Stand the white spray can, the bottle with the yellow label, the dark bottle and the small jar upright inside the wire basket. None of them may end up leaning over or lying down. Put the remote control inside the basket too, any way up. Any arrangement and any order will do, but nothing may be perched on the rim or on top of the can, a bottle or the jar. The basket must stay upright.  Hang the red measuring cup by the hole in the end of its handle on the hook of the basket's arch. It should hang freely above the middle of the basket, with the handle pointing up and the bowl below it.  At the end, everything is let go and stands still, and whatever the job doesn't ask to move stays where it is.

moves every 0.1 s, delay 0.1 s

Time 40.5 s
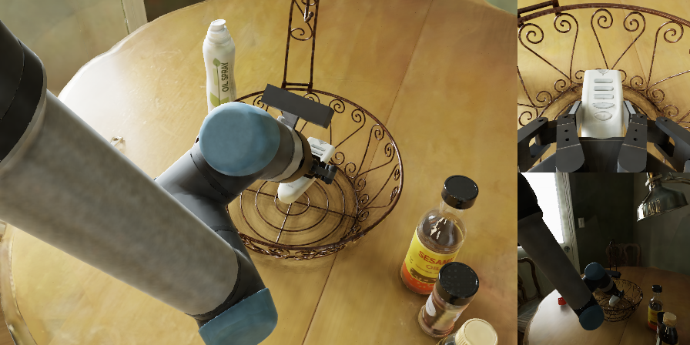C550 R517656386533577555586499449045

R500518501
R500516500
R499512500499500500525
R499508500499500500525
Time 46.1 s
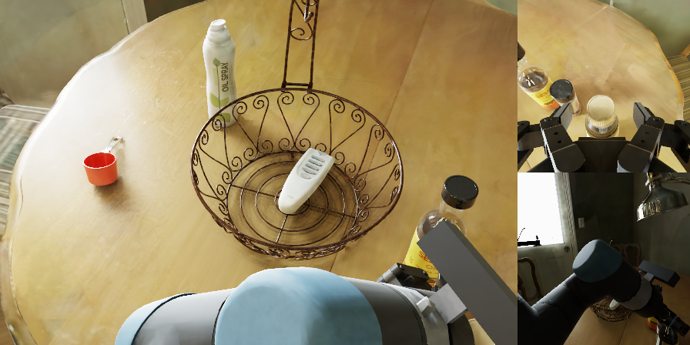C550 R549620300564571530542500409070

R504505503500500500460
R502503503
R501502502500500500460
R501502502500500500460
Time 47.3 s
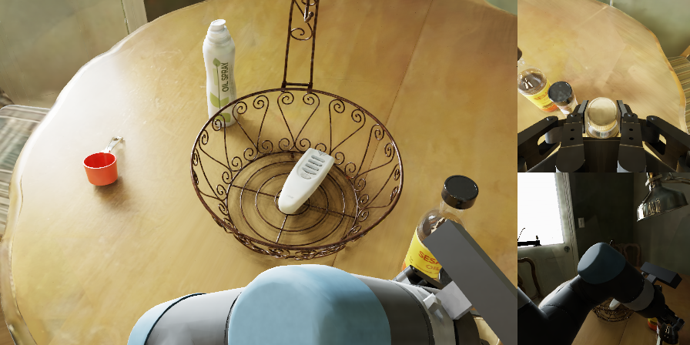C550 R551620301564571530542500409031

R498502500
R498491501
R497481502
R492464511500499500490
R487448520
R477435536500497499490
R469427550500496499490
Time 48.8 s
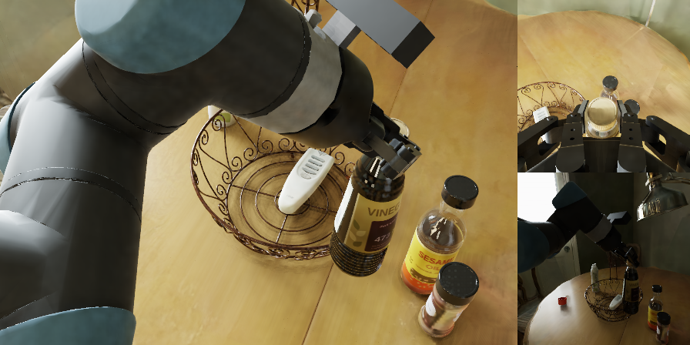C550 R526588340560572536551500414031

R451512589501495499490
R453523589501495499490
R455534590501496499490
R457542592500496500490
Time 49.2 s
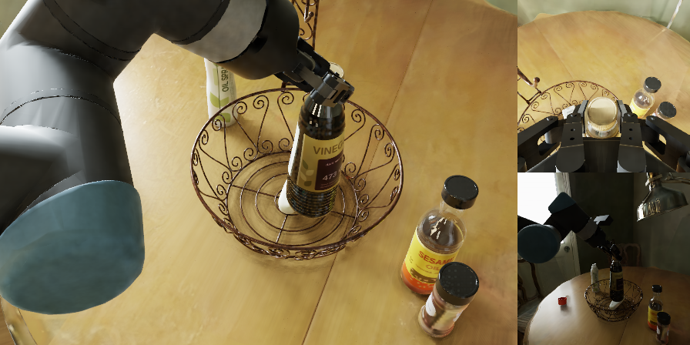C550 R514591361559571538555500416031

R461546587500497500490
R464549582500497500490
R473544565
R480540549
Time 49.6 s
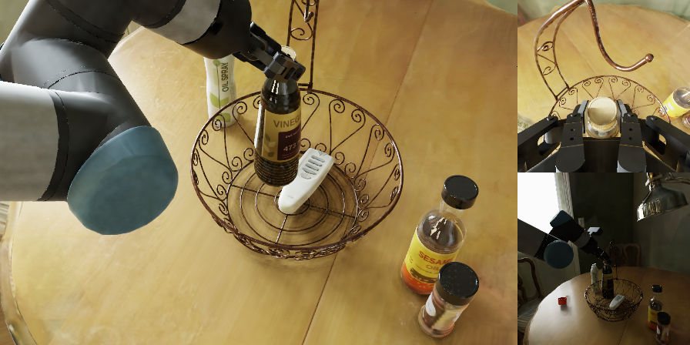C550 R504603381558571540557500418031

R488527531
R493517517
R497508509
R499502504
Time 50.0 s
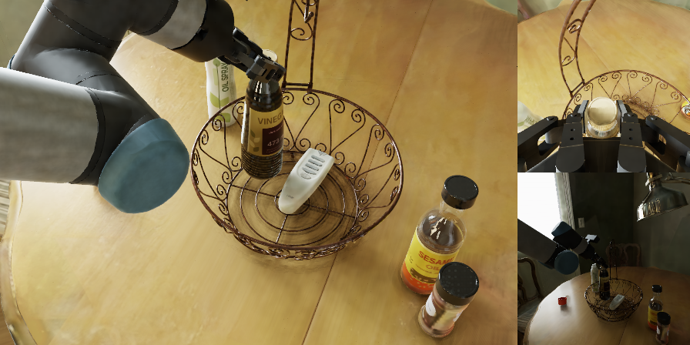C550 R501610388557571540557500418031

hold
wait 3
R500505500
R500511500
R499517499
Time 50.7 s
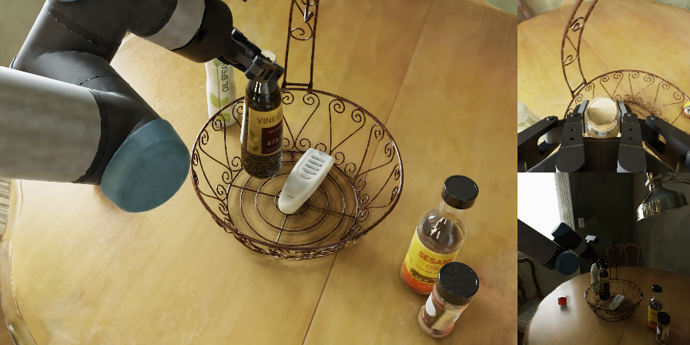C550 R501611389558571540557500418031

R499521499
R499520499
R499518499
R499513499500500500522
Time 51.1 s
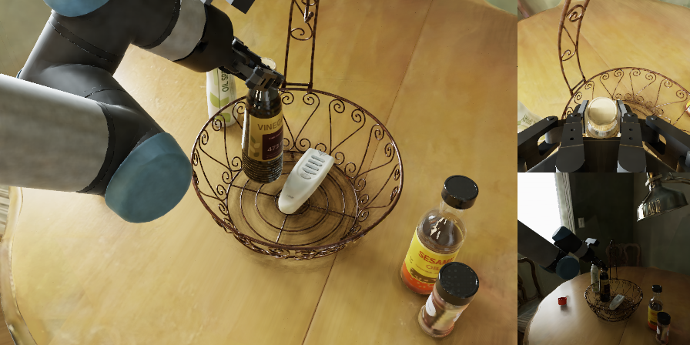C550 R501614389558571541557500418031

R499510499500500500522
R499507499500500500522
R499505499499500500522
R498504499499500501516
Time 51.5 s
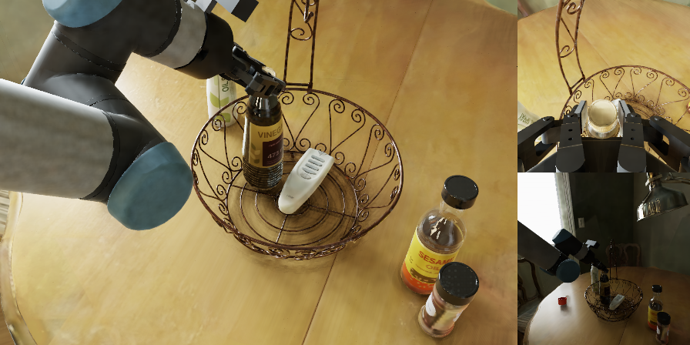C550 R501616389558570541557500418051

R498504498
R498504499
R499503499
R499502499
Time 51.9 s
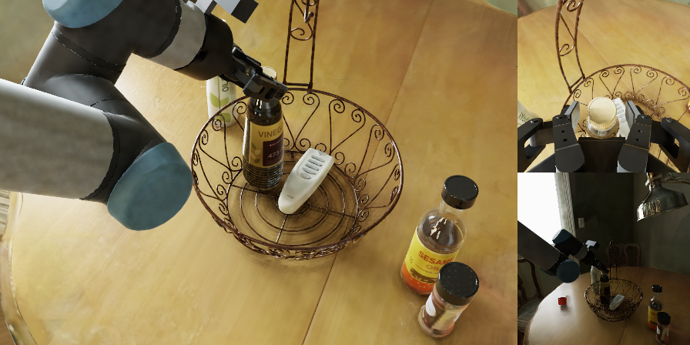C550 R500616389558571540557500418053

hold
hold
hold
hold
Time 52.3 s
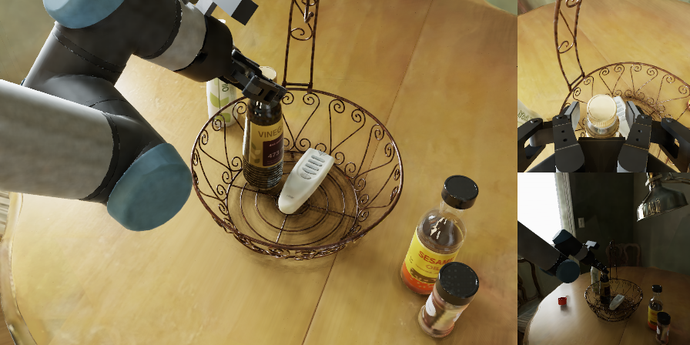C550 R500617389558571540557500418053

hold
R496490496
R492482492501499499500
R490474482501496500500
R490469474501494500500
R498472462501490501500
R507477452500488501500
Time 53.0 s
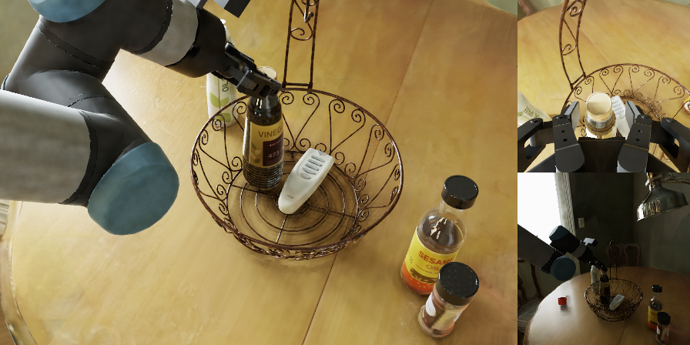C550 R498610383555571543561500421053

R523489438500485500508
R537499427500484500508
R550510418500483499518
R559517413500483499518
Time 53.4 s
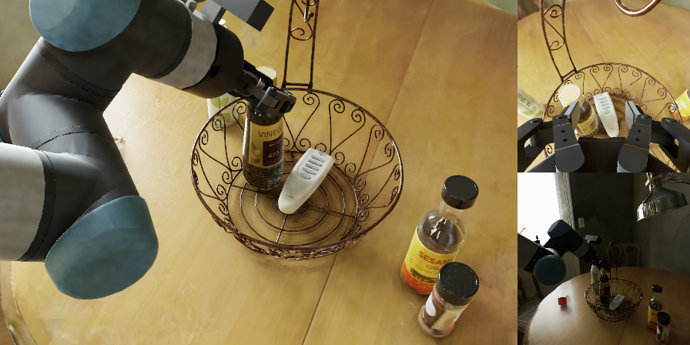C550 R505609370549572549570501429060

R565523411500483499520
R568527410501483499519
R571531410501484499510
R573533410501484499509
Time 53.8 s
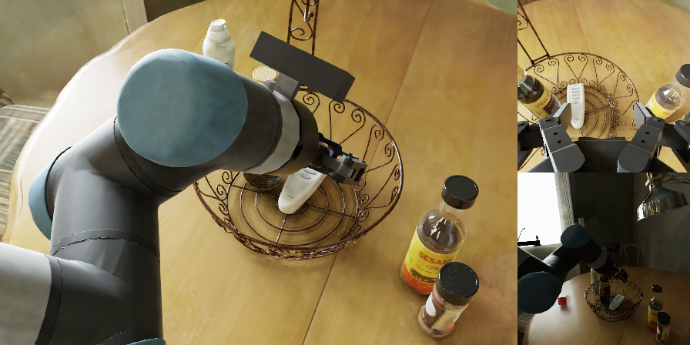C550 R523616347541572556581500441079

R574535412501485499500
R575537413501485499500
R569536423501487499500
R564535432501488500500
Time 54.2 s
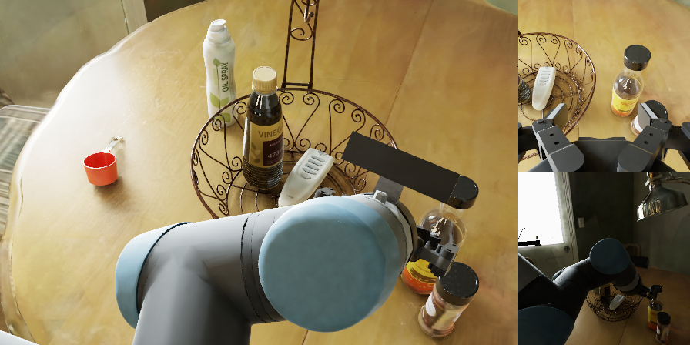C550 R539623329535571561587500451080

R550532452501491500500
R539528470500494500500
R526520483500496500500
R516514491
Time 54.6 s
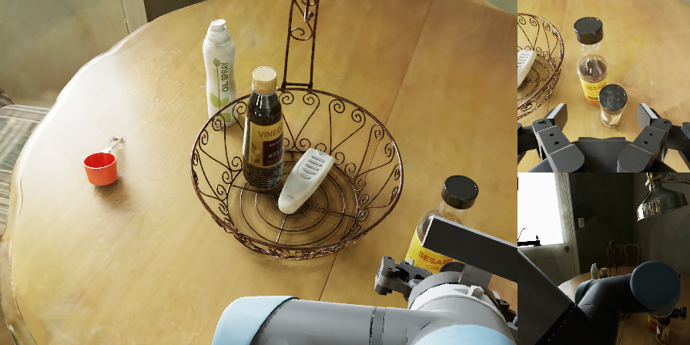C550 R551630319530571564590500457080

R509508495
R505504497
R504502498
R503501498
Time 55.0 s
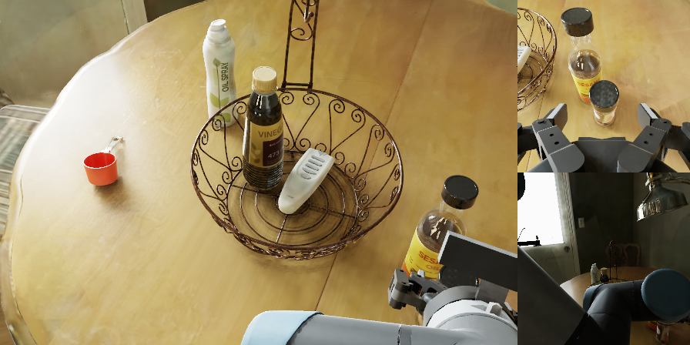C550 R553632318529571564591500458080

R502501499
hold
hold
hold
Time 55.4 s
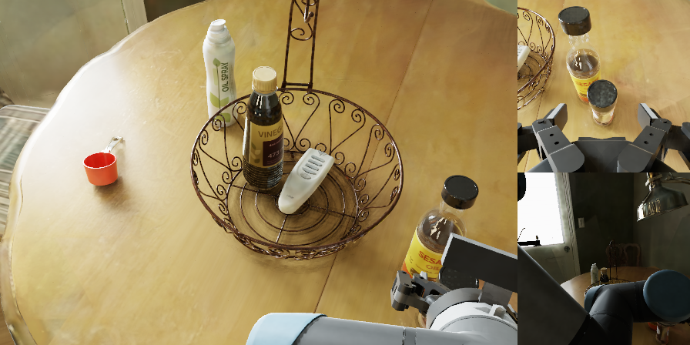C550 R553632318529571564591500458080

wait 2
R503507506
R506514513
R510524521
R513530528
R512530528
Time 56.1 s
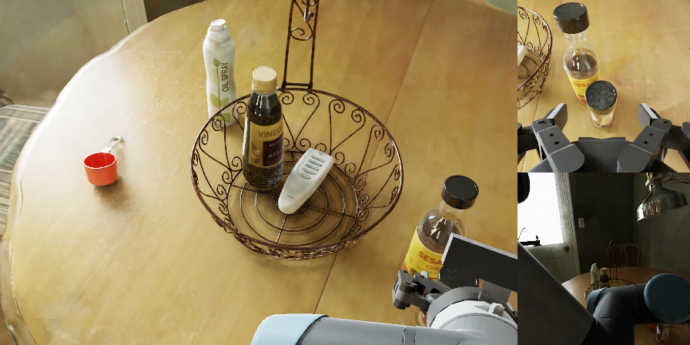C550 R555636321530571564591500458080

R511527527
R508521521
R506516517
R504511512500500500460
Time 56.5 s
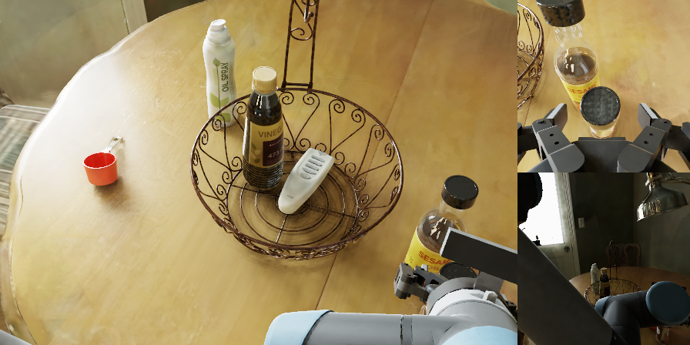C550 R557642327530571564591500458080

R502507508500500500460
R501504505500500500460
R500502504
R500502503500499500460
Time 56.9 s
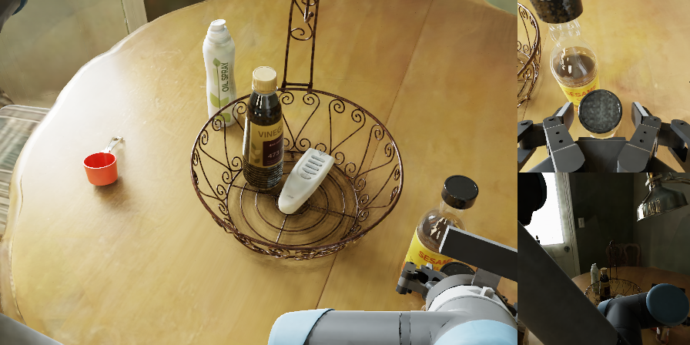C550 R558644328530571564591500458049

R499501503500499500460
R499501502500500500460
R499501501500500500460
R499501500500500500460
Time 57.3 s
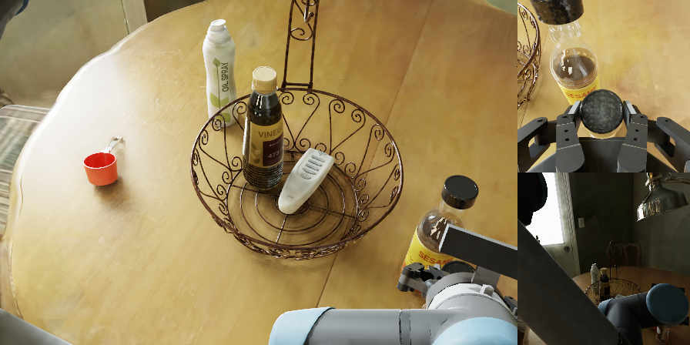C550 R558644329530571564591500458046

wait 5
R493491500
R488481499
R477462500
R469444500
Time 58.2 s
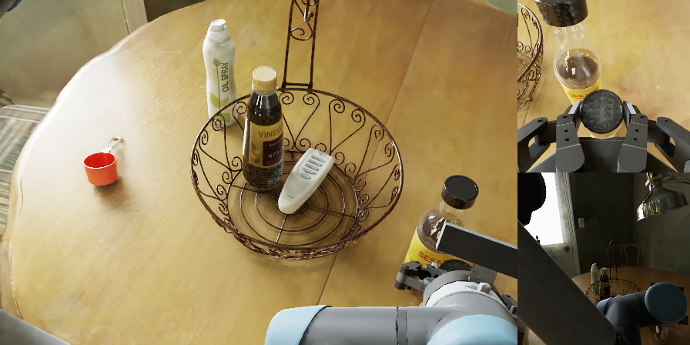C550 R555640329529571564591500458046

R463430507500499500490
R459421515
R459421531500498500490
R460423545
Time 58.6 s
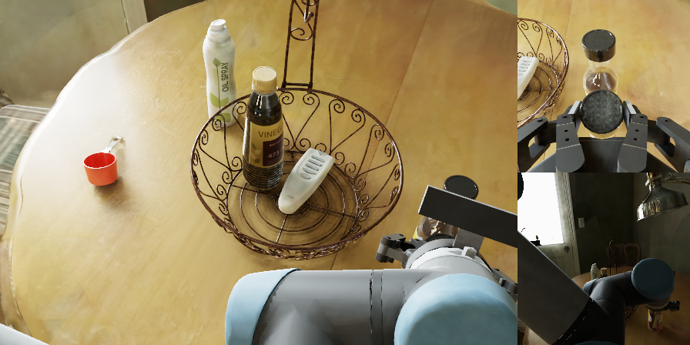C550 R547626331529571564591501459046

R463436557500498499490
R466449565
R470470570500498499490
R474487572
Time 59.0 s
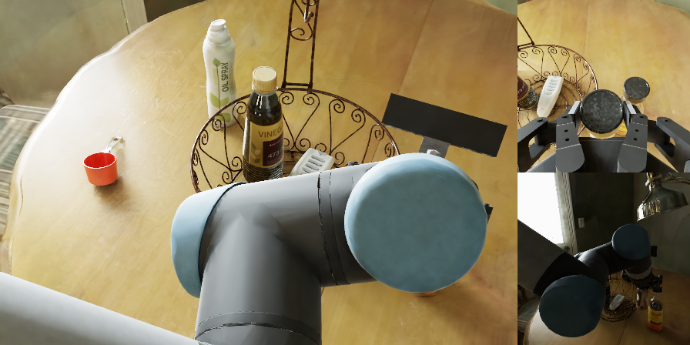C550 R538612345528571565592501460046

R478512575
R481532577
R485550576500501499490
R487561573500503500490
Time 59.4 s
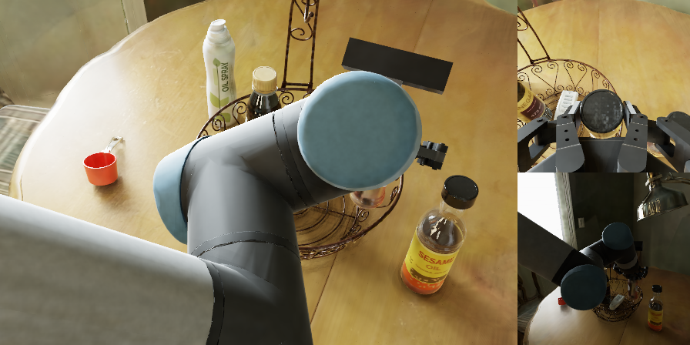C550 R533616363527571565592500461046

R490559558500504500490
R493553544500503500490
R495537527
R497523515
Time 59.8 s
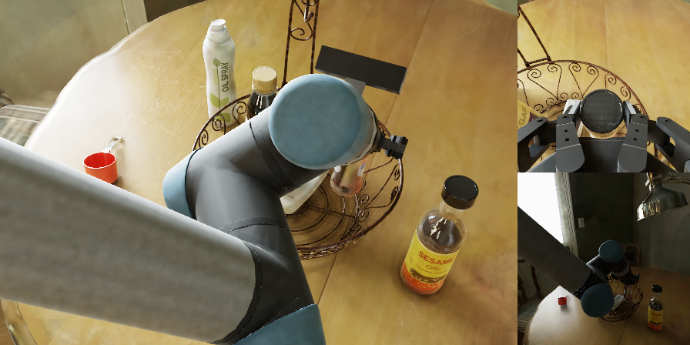C550 R530630376529571564591500459046

R498512508
R499505503
R500502502
hold
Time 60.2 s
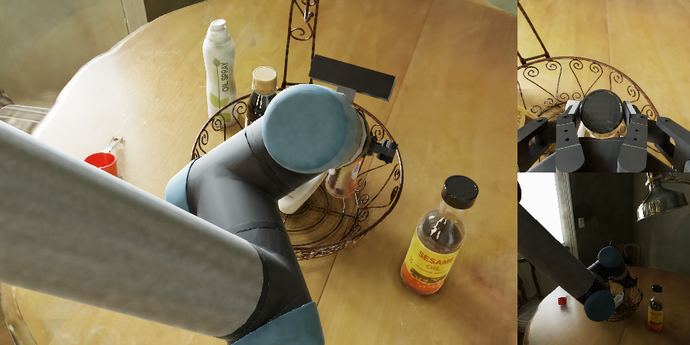C550 R530633378529571564591500458046

hold
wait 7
R501504499
R501510499
R501515499
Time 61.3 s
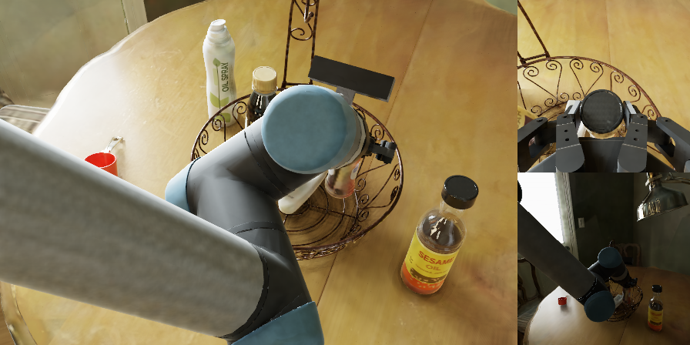C550 R530633378529571564591500458046

R500520499
R500520499
R499518499
R499514499500501500521
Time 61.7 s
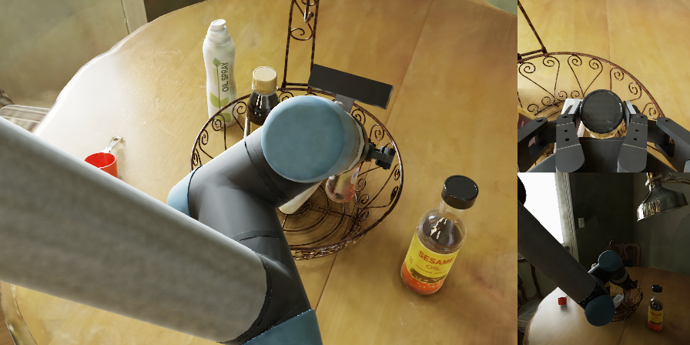C550 R530637378529571564591500459046

R499510498500501500521
R499508498500501500521
R499506499500500500521
R499505499500500501516
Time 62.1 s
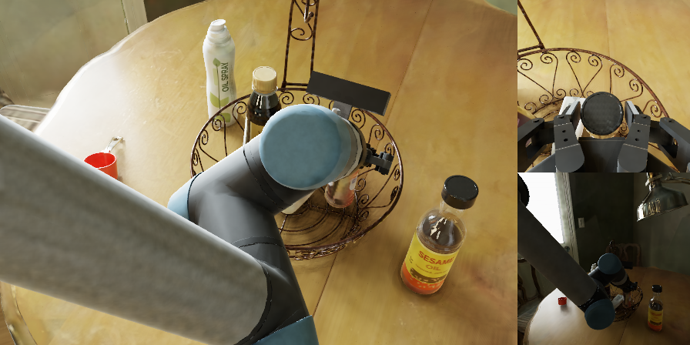C550 R530639378530571564591499458066

R499505499
R500504499
R500503499
R500502499
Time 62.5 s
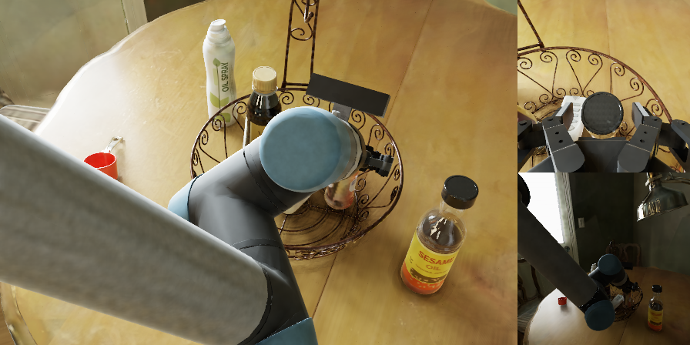C550 R530639378530571564591500458067

hold
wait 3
R498492495
R496485490
R495473480500503499500
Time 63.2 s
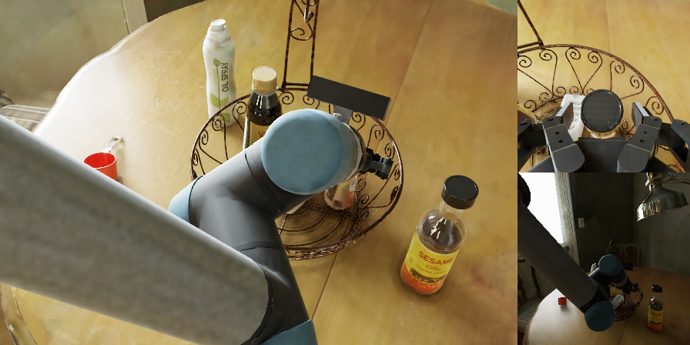C550 R529639377529571564591501458067

R495464471500506499500
R502454455500513499500
R509448441500520499500
R519445430500527499508
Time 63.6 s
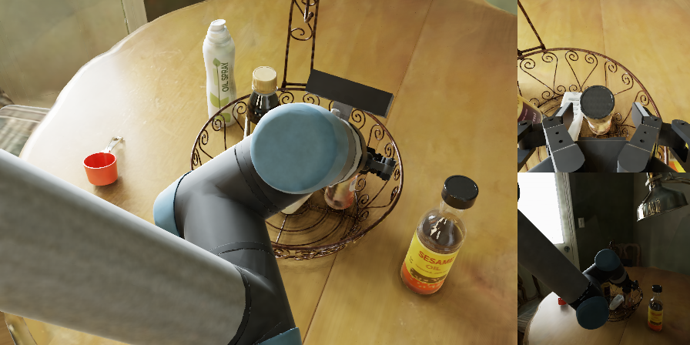C550 R530629367535571561587500450067

R528443422500531500508
R535446422500532500508
R539448424500531500508
R538458437500527499500
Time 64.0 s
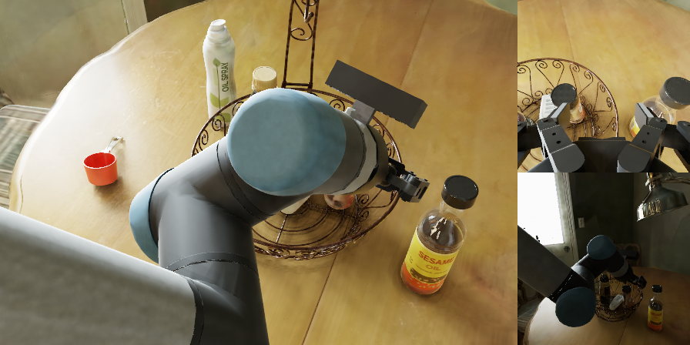C550 R538617349549571550571500430074

R536466449500522499500
R531479467500516499500
R527489480500511499500
R519494490500507499500
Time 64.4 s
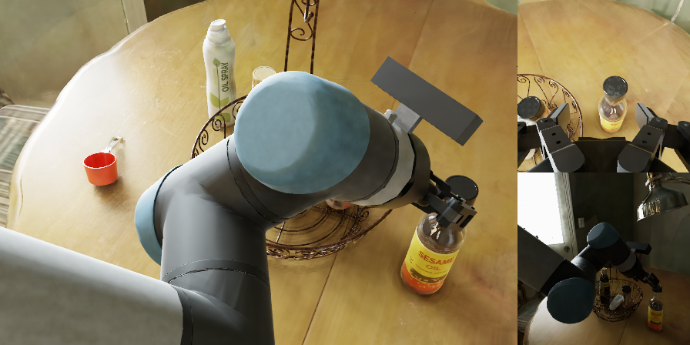C550 R546612340556571542560500420074

R513498495500504499500
R508498498
R504498499
R503498500
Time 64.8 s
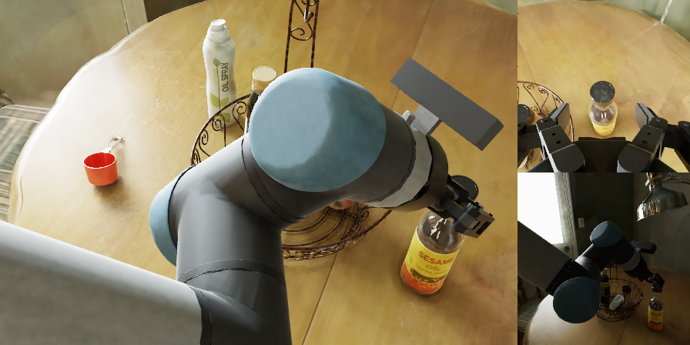C550 R548612339557571541558500418074

R502498500
R502498500
R501498500
hold
hold
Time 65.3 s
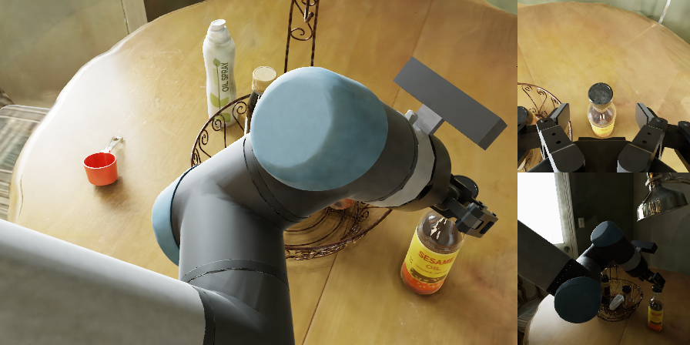C550 R549611339558571540557500418074

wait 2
R505508505
R511515510
R518524515
R524532519
R524531519
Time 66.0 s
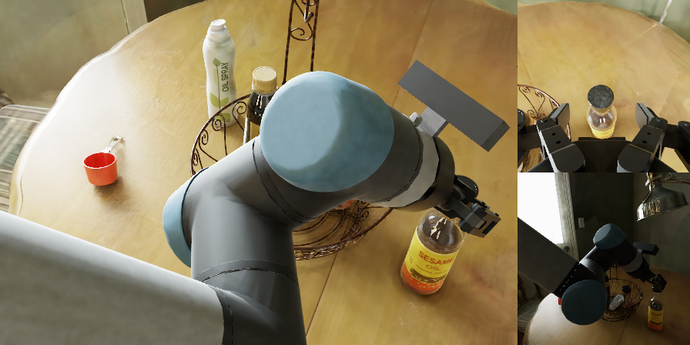C550 R552615341558571540557500418074

R522529517
R517523513
R513517510
R508512507500500500460
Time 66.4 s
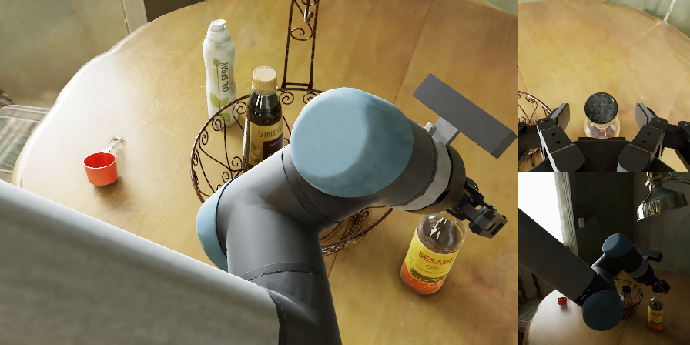C550 R557622345558571540557500418074

R505508505500500500460
R503505503500500500460
R501503502
R500502501500500501460
